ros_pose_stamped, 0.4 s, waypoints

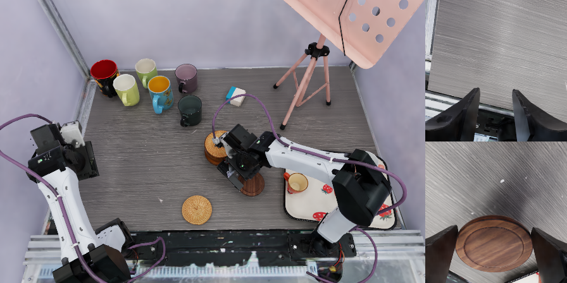R 212 -75 61, 22 22 -95, 72 -69 0, 83. L 179 391 176, 48 13 -87, 27 -96 0, 38. Camera -172 10 951, 50 2 -86, -1 -100 -2
right_pose: {position: {x: 0.2117, y: -0.0748, z: 0.0609}, orientation: {x: -0.908, y: -0.388, z: -0.146, w: 0.061}}
right_gripper: {position: 0.0827}
left_pose: {position: {x: 0.1791, y: 0.3908, z: 0.1757}, orientation: {x: -0.957, y: -0.134, z: -0.255, w: 0.033}}
left_gripper: {position: 0.0382}

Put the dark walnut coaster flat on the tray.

right_pose: {position: {x: 0.2643, y: -0.1959, z: 0.1171}, orientation: {x: -0.968, y: -0.202, z: -0.146, w: 0.030}}
right_gripper: {position: 0.0765}
left_pose: {position: {x: 0.1793, y: 0.3909, z: 0.1759}, orientation: {x: -0.957, y: -0.133, z: -0.255, w: 0.033}}
left_gripper: {position: 0.0380}
